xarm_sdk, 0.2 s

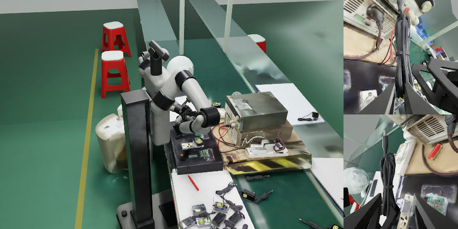R 267 -64 232, 79 53 -32, 11 -63 -76, 39. L 260 -18 207, 56 -81 -17, -42 -45 79, 10. Base. Camera -473 -1368 1277, 33 76 -56, 92 -39 0
right.set_servo_cartesian([266.5, -63.7, 231.8, -112.7, -34.0, -43.0])
right.set_gripper_position(371)
left.set_servo_cartesian([259.6, -17.6, 207.4, 102.1, -36.0, 27.3])
left.set_gripper_position(93)
base.move(0.0, 0.0, 0.0)

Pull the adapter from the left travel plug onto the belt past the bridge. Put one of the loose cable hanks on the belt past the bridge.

right.set_servo_cartesian([261.4, -87.0, 238.1, -114.6, -34.9, -41.0])
right.set_gripper_position(376)
left.set_servo_cartesian([240.8, 9.5, 207.7, 102.9, -35.0, 27.1])
left.set_gripper_position(0)
